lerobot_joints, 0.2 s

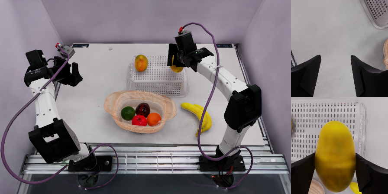R joints 27 102 94 -34 14 23, 445 -110 210, 74 10 -66, 3 -99 -12, 68. L joints 26 78 74 -46 39 35, 340 369 239, 73 -34 -59, -42 -91 1, 59. Camera -204 30 933, 52 2 -85, 0 -100 -2
{"right_j1.pos": 26.8, "right_j2.pos": 102.4, "right_j3.pos": 93.9, "right_j4.pos": -34.5, "right_j5.pos": 13.7, "right_j6.pos": 22.6, "right_grip.pos": 80, "left_j1.pos": 25.7, "left_j2.pos": 77.5, "left_j3.pos": 74.4, "left_j4.pos": -45.6, "left_j5.pos": 38.6, "left_j6.pos": 34.8, "left_grip.pos": 70}

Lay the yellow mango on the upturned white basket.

{"right_j1.pos": 29.5, "right_j2.pos": 110.0, "right_j3.pos": 103.9, "right_j4.pos": -36.9, "right_j5.pos": 19.7, "right_j6.pos": 25.5, "right_grip.pos": 48, "left_j1.pos": 25.7, "left_j2.pos": 77.5, "left_j3.pos": 74.4, "left_j4.pos": -45.6, "left_j5.pos": 38.6, "left_j6.pos": 34.8, "left_grip.pos": 70}
